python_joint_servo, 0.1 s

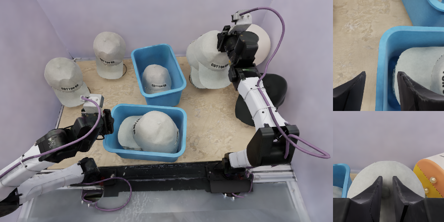R joints 3 78 71 10 -4 2, 466 -269 394, 99 11 4, 11 -99 -3, 16. L joints -58 35 47 -52 -44 -31, 181 208 237, 88 -12 -47, -12 -99 2, 46. Camera -171 -28 893, 50 -1 -87, -4 -100 -1
right.servo_j([0.048, 1.365, 1.246, 0.174, -0.068, 0.034])
right.gripper.move(0.016)
left.servo_j([-1.020, 0.611, 0.827, -0.902, -0.766, -0.542])
left.gripper.move(0.046)

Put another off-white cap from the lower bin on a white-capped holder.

right.servo_j([-0.075, 1.380, 1.140, 0.401, -0.260, 0.165])
right.gripper.move(0.000)
